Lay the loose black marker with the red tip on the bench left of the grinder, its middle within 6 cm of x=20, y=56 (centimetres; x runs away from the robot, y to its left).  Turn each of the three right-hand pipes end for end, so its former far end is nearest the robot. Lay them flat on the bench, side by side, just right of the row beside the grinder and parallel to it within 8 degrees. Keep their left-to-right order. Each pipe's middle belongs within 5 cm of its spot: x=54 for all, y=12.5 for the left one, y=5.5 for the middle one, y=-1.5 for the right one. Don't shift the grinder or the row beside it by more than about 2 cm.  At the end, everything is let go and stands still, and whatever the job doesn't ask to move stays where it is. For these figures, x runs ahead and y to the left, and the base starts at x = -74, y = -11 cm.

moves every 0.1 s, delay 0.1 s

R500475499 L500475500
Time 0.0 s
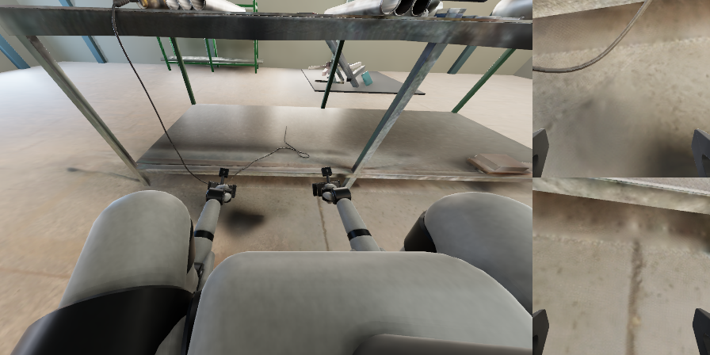C546 R581655385509565575598482504089e576603267 L444657379485567573598521502089e457603263

R502451498501500501500 L499452498500500499500
R503435501 L498435501502500498500
R507440499501500500500 L495439499
R504443497 L498442498500500498500
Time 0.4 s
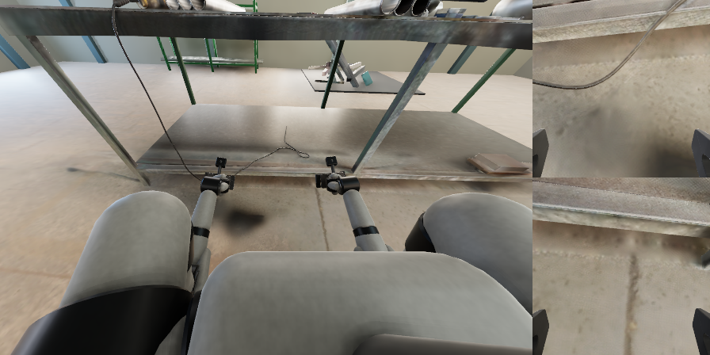C546 R580636385508565576599484504089e578602266 L444638379485566573598519502089e455602262

R504439498501500501500 L500440499
R503437500e503492515 L499437500502501498500
R502437500501500501500e503489519 L500438500502501497500
R502438500 L500439500
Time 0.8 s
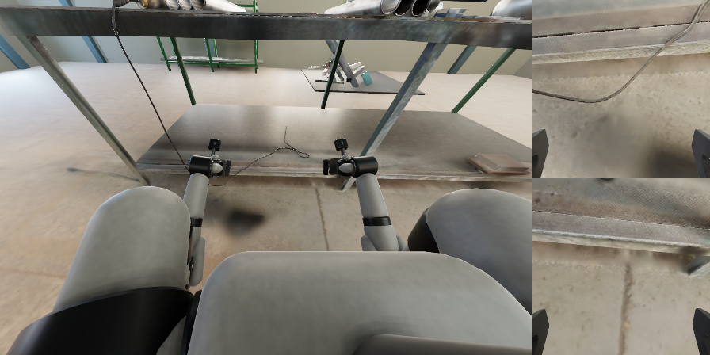C546 R582613383507565575599486503089e581599270 L443615379486566574598517503089e452599266

R501436501502500502500 L501438500501501498500
R501435501 L502436501501502498500
R500436501 L502436501501501497500
R499435501502499502500 L503436501502501497500
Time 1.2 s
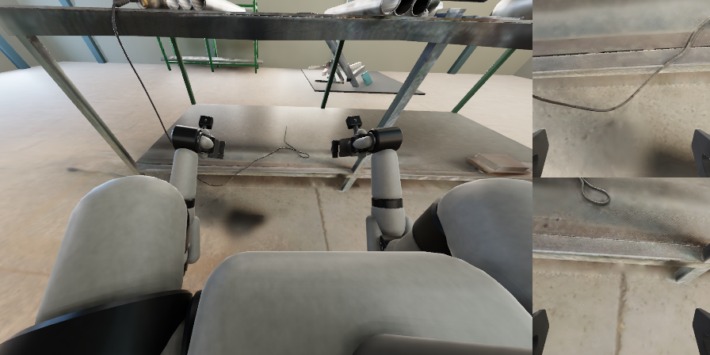C546 R582589383505565576599489503089e583592279 L443591378489566574599514502089e449592275

R506435500 L494437500503501500500
R508461499 L493460499500499501500
R506460500501500499500 L496460499501501500500
R504472499498501500500 L499474497497499500500
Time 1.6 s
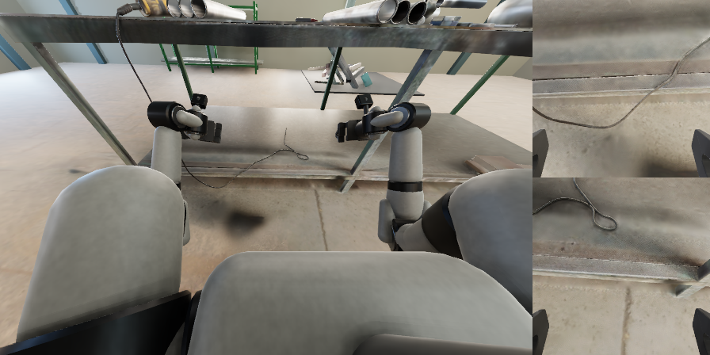C546 R581570383504562578600491503089e586581285 L443572381492563578599512500089e442582282

R504460499501499500500 L499461498500502499500
R502470498498501500500 L500470497497499499500
R505457499502500500500 L496459499501501500500
R502469499500501500500 L498470499500499500500
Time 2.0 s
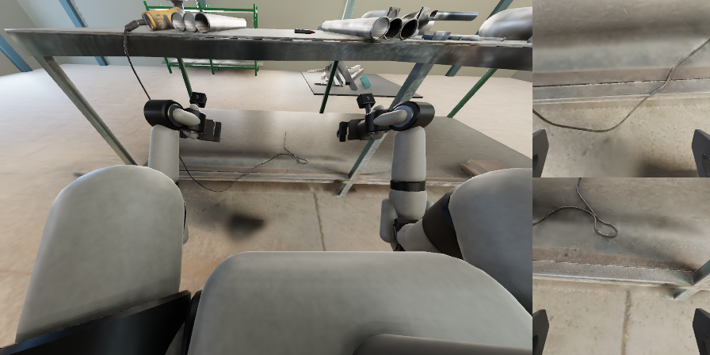C546 R582573380503562578600492503089e585585281 L443575379495562578599511498089e440585280

R502481498498503499500 L500483497497497500500
R504468499500501499500 L499470498499500499500
R500473498498501500500 L502474497497499499500
R503458499501499500500 L498458500501501500500
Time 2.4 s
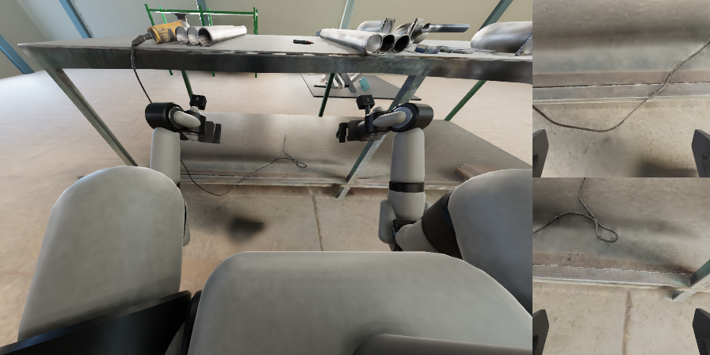C546 R581576382502563578600493503089e584587284 L442578381495563578600509499089e440588282

R504468498498502500500 L497469499500499500500
R503480498498503499500 L499481497497498500500
R504469499500501499500 L498470498499500500500
R500474498498501500500 L500474498498499499500
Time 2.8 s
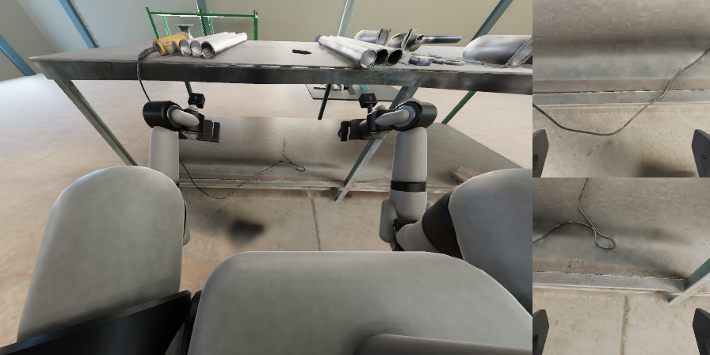C546 R585573386502562578600493503089e589584287 L445575383494563578600509500089e445585284

R502458499502499500500 L500459500501501499500
R503467498499502500500 L498469498498498500500
R504457499502499500500 L497459499501501499500
R503469499500501500500 L498470498500500500500
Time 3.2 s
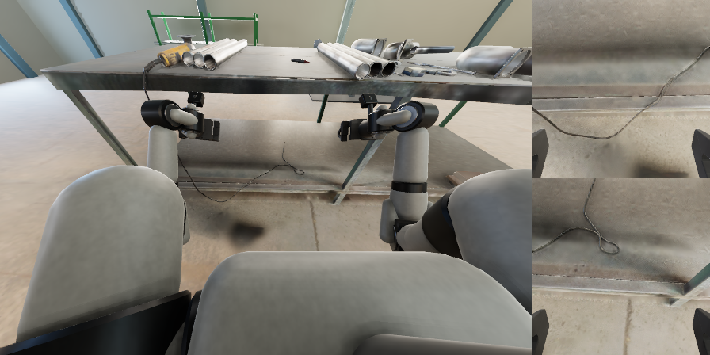C546 R584574381501562579600494503089e587586283 L445576381497562578600507498089e443587282

R502480498497503500500 L499482497497498500500
R502468499500500500500 L498470498499499500500
R501473498498502500500 L502474498498499499500
R503460499501499500500 L500459499501501499500
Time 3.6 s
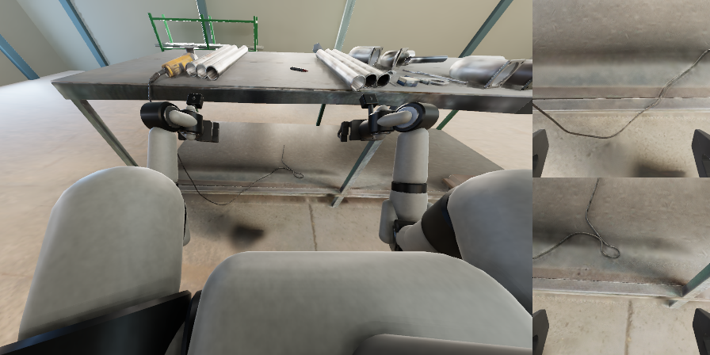C546 R584573382501562579600495503089e587585284 L444575381496562578600507499089e443586283

R504469499500501499500 L499469498498499500500
R503481498498503499500 L499482498
R504468499500501500500 L498469498500500500500
R499473498498501501500 L501474497498499499500
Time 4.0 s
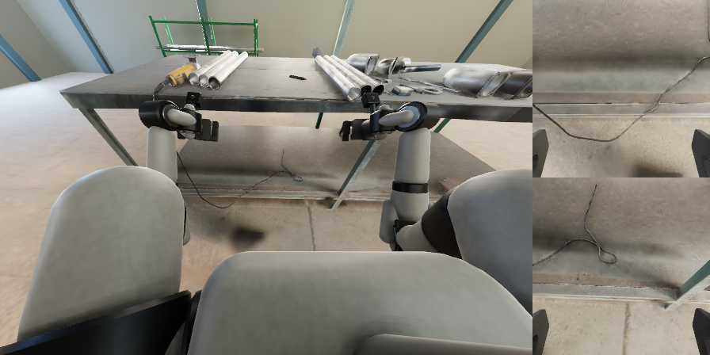C546 R583575383501562579600496502089e586587285 L441577382496562578600506500089e441588283

R503458499502499500500 L500459499501501499500
R504468498498502499500 L502468498499500499500
R504458499502500500500 L498457499502501500500
R502469499500501500500 L498468498498498500500
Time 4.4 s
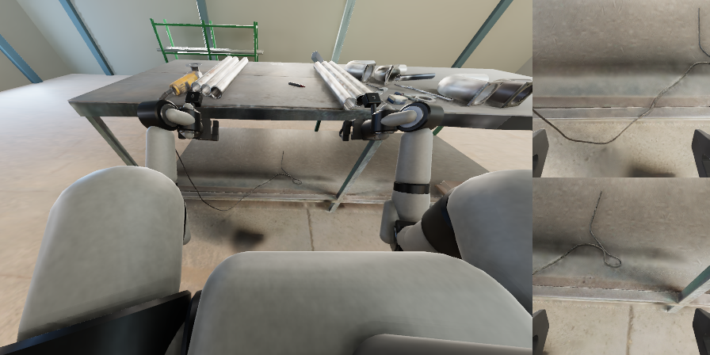C546 R582576378500561579600497502089e584589280 L441578378499562579600504498089e440590280

R501480498497503500500 L499482497497498500500
R503468499500501499500 L500469498500500500500
R500473498498502500500 L500474497498499500500
R502459499501499500500 L500459499501501499500
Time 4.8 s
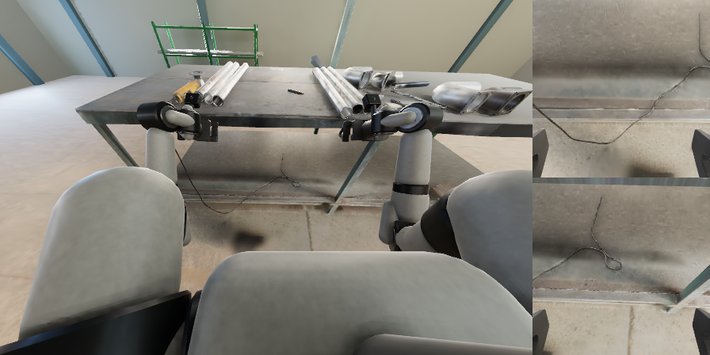C546 R583572383500561579600498502089e585585285 L442574383498562579600504500089e442586284

R504468499500501500500 L500468498499499499500
R503480498497503500500 L498480498
R504469499500501499500 L498469498
R501474497498501500500 L500475497
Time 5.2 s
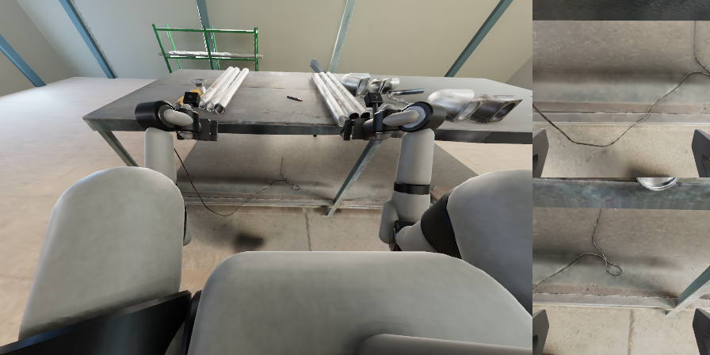C546 R583573382499561579600499502089e585587284 L441576381498562579600503500089e442588283

R502460499501499500500 L499457500502501500500
R503468499500501500500 L499468498499499500500
R503480498498503499500 L500482498
R504468499500501500500 L502468498498500499500
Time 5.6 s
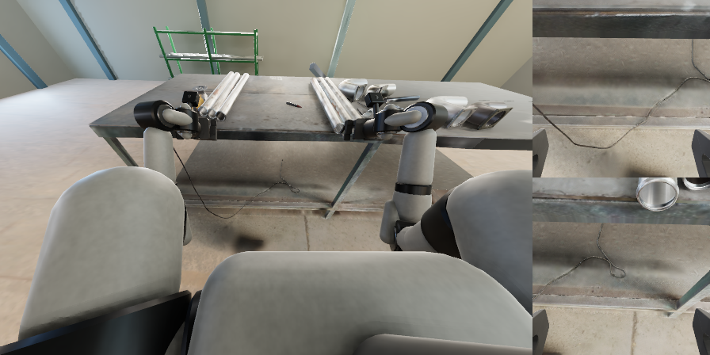C546 R585572381498561580600499502089e587586284 L442575381498561579600502501089e443587282

R500473498498501501500 L500474498
R502457500501502500500 L500457500501499499500
R505445503505501499500 L500446501505500499500
R503457501502502500500 L499459500501499500500
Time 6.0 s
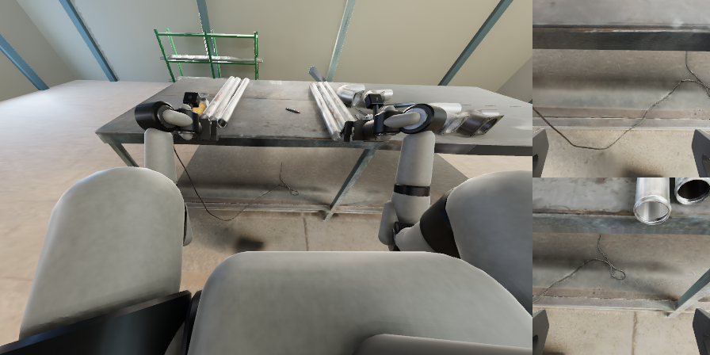C546 R584571382498560580600500502089e586586284 L442573381499560580600501501089e443587283

R501452506507502500500 L507453504506499500500
R501445510513501500500 L511446508511499500500
R503436514518501499500 L514437511516500500500
R504431515520501499500e499484514 L514435513518500501500
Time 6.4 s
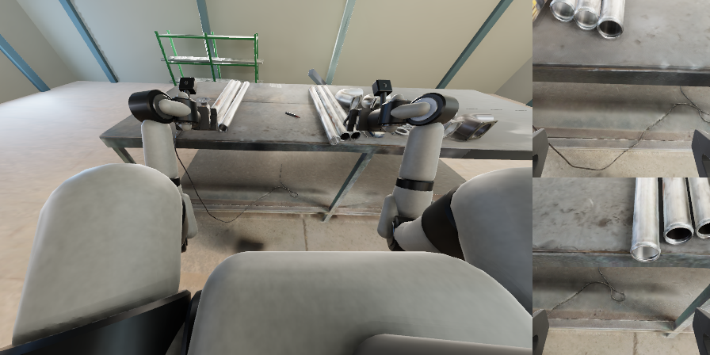C545 R584556387499550587600501501089e584581289 L443558386499551586600500501089e445583289

R504448511515501499500e496488512 L513446512515500501500
R502461508511501500500 L513453510513500501500e514490515
R499480504506500500500 L506472505508499500500e513495510
R501491502 L508489501503502499500
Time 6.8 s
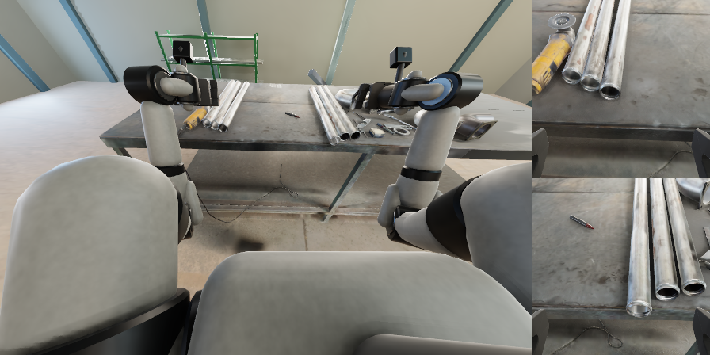C545 R585539390500534594600500500089e584577293 L447538391497533594600501503089e448578295

R501497501 L504499500
R501498501 L503501500
R502498501 L503501500
R502498501 L503501500
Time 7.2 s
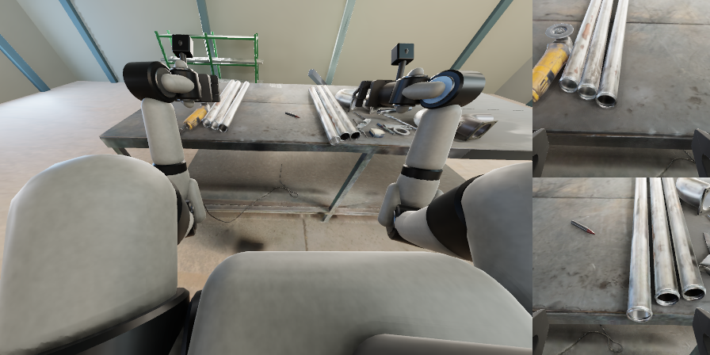C545 R584537391500532595600500500089e584577293 L448536391498531595600500502089e449578296

R501498501 L502501500
hold
hold
hold
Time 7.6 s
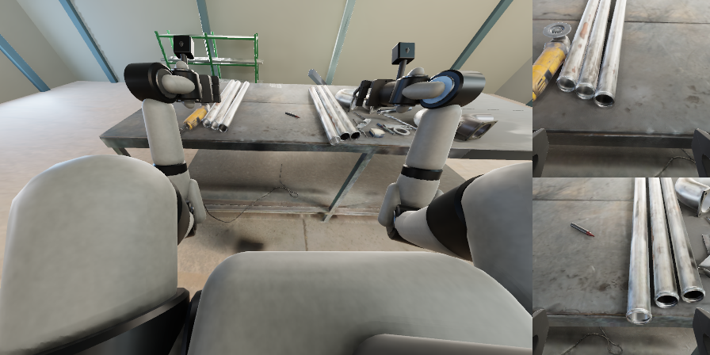C545 R585537391500532595600500500089e584577294 L448537391499531595600500501089e449578296

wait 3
L500498500 B505500501
B510500501
B515500500
B518500500
B519500500
B519500499
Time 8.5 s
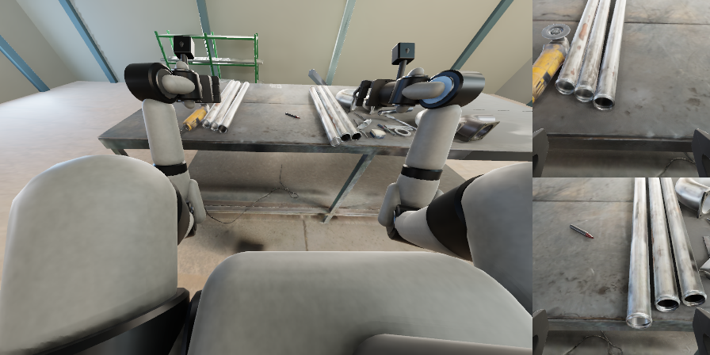C546 R587540387501532595600500499089e586580290 L451540388499531595600500500089e451581293

B519500500
B519500500
B519500500
B519500500
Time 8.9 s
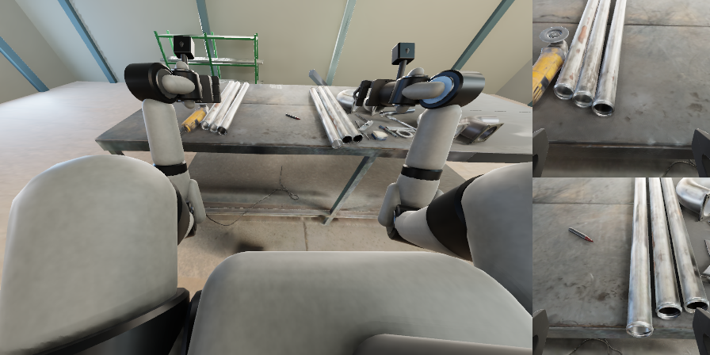C546 R586540388500532595600500500089e585580290 L450540388499531595600500501089e450582292

B519500500
B519500499
B519500499
B519500499
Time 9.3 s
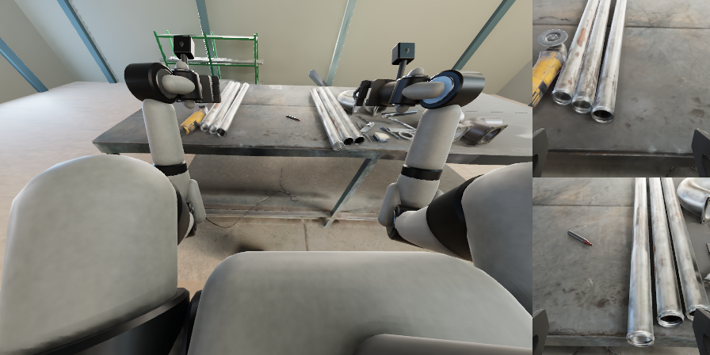C547 R585538389500532595600500500089e585578291 L449538388499531595600500501089e450580293

B519500500
B519500500
B519500500
B519500500
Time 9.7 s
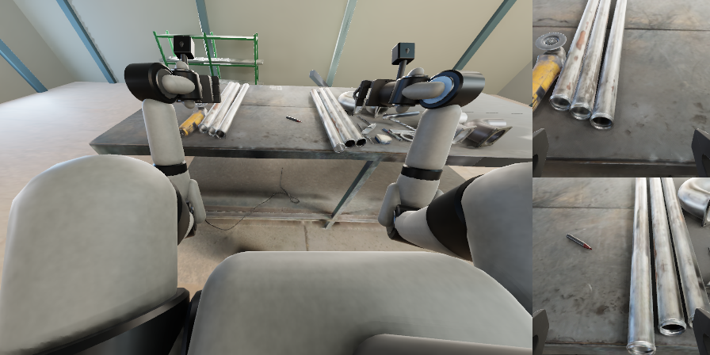C546 R585541388500532595600500500089e584580290 L449540388499531595600500501089e449582293

B519500500
B519500500
B519499500
B519499499
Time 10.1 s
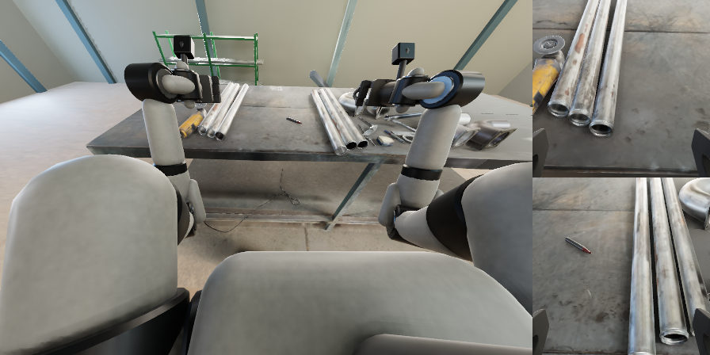C546 R589541391500532595600500500089e589581293 L453541391499531595600500501089e453582295

B519499499
B519499500
B520499500
B520499499
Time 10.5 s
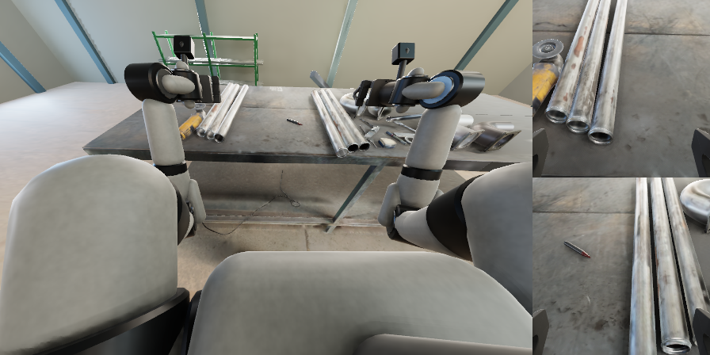C546 R588539391500532595600500500089e587579293 L451539390499531595600500501089e452581295

B520499499
B519499500
B519499500
B519499499
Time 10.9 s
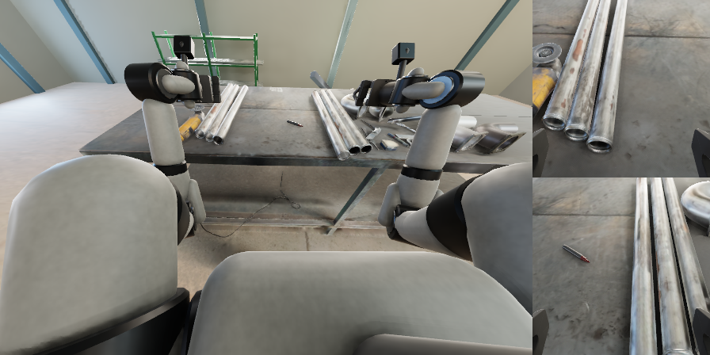C546 R586539392499532595600500501089e586579294 L450538390498531595600500502089e451580295

B519499499
B519499499
B519499500
B519499500
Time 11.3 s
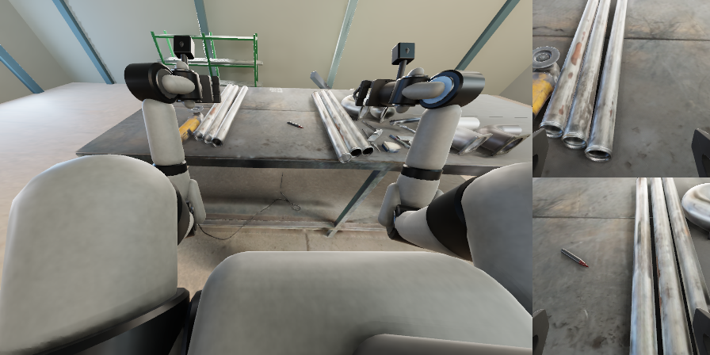C546 R587542389501532595600500499089e585582292 L451542390500531595600500500089e450583295

B519499499
B519499499
B519499499
B519499500
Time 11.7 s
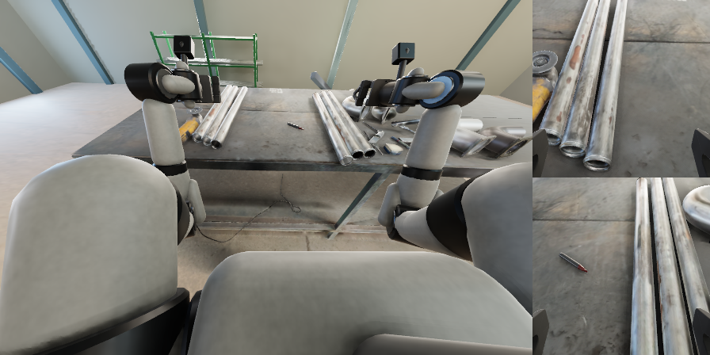C545 R584540392501532595600500499089e582580295 L447540393500531595600500500089e447581298

B519499500
B519499499
B519499499
B519499500
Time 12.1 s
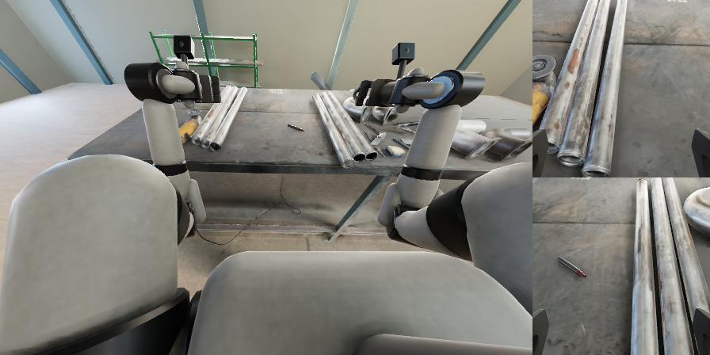C546 R585541389500532595600500500089e584581292 L449540390499531595600500501089e449582294

B519499500
B519499499
B519499499
B519499499
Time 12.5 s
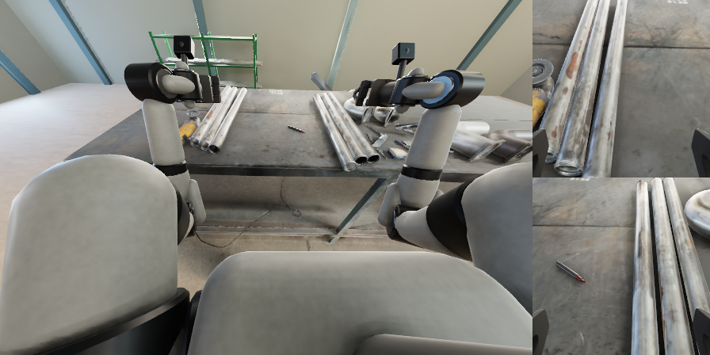C546 R586540389499532595600500501089e586580292 L449540387498531595600500502089e451582292

B519499499
B519499500
B519499500
B519499499
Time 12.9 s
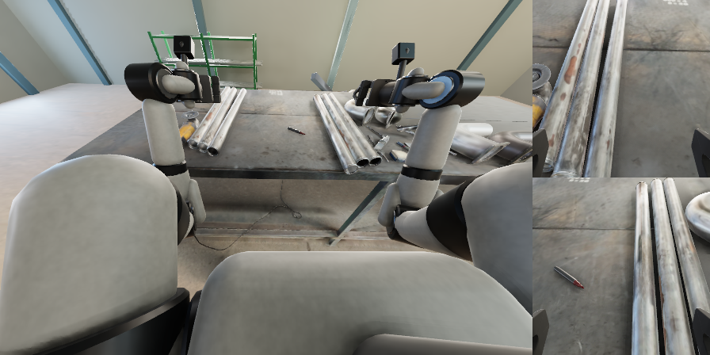C546 R584541390499532595600500501089e585581293 L448541388498531595600500502089e450582293

B519499499
B519499500
B519498500
B519498499
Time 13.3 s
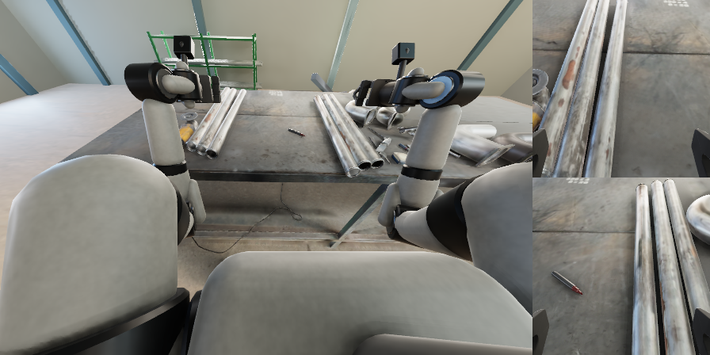C547 R587542386502532595600500498089e584582289 L450541388501531595600500499089e449583293

B519499499
B519499499
B519499499
B519499500
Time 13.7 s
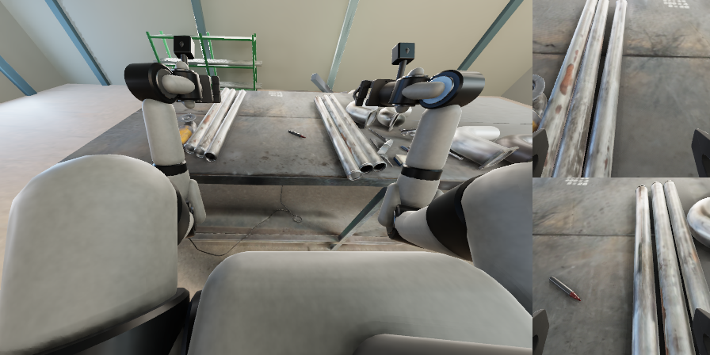C546 R582544390499532595600500501089e582584293 L445544389498531595600500502089e447585294

B519499500
B519499499
B519499499
B519499500
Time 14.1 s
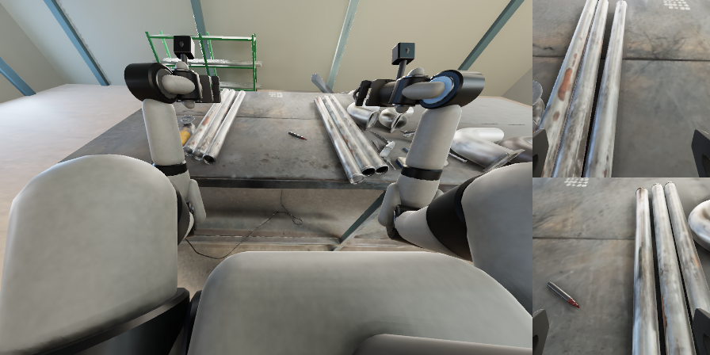C546 R587542389501532595600500499089e586582291 L450542390500531595600500500089e450583294

B519499500
B519499499
B519499499
B519499499
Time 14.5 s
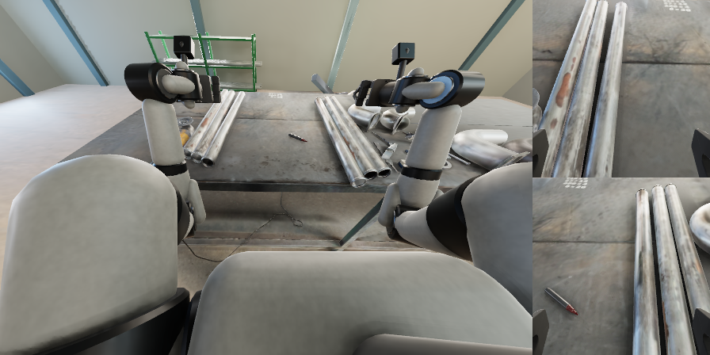C546 R580538390499532595600500501089e580578293 L444538389498531595600500502089e445579294

B519499499
B519499500
B520499500
B520499499
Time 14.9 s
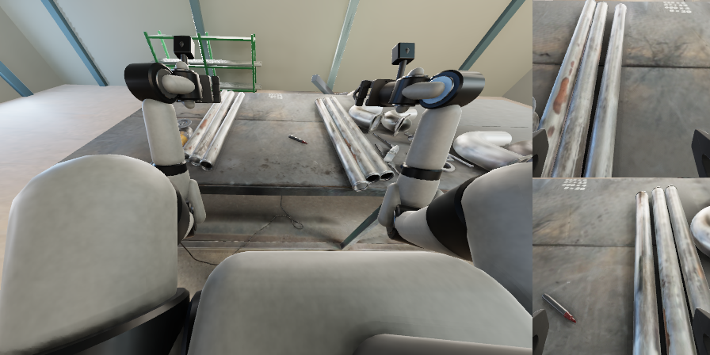C546 R586540387501532595600500499089e585580290 L450540388500531595600500500089e450581293

B520499499
B519499500
B519499500
B519499499
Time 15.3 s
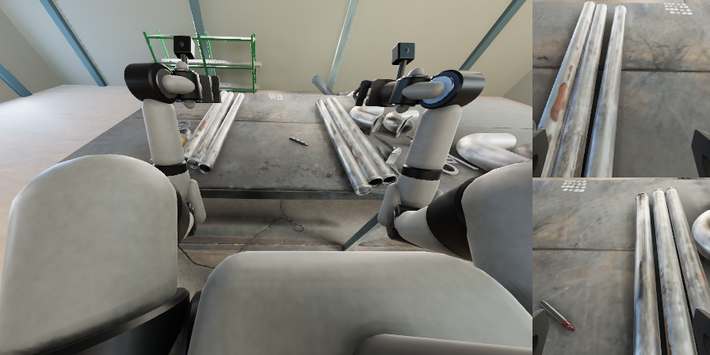C546 R586540389500532595600500500089e586580291 L450540389499531595600500501089e450581294

B519498499
B519498499
B519499499
B519499499
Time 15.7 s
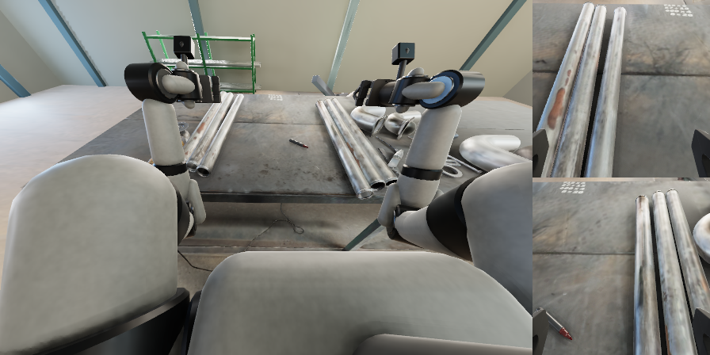C546 R587540389500532595600500500089e586580291 L450540389499531595600500501089e451581294

B519499500
B519499500
B519499499
B519499499
